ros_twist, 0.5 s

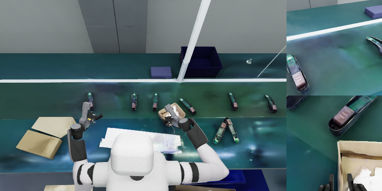R 457 -211 44, 52 40 -75, 56 -83 -6, 25. L 466 316 130, 77 -23 -60, -29 -96 0, 70. Camera -120 -10 1258, 55 -2 -83, -2 -100 2

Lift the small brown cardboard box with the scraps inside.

right_twist: {linear: {x: 0.003, y: 0.002, z: -0.002}, angular: {x: 0.01, y: 0.00, z: 0.01}}
right_gripper: {position: 0.007}
left_twist: {linear: {x: 0.000, y: 0.000, z: 0.000}, angular: {x: 0.00, y: 0.00, z: 0.00}}
left_gripper: {position: 0.070}
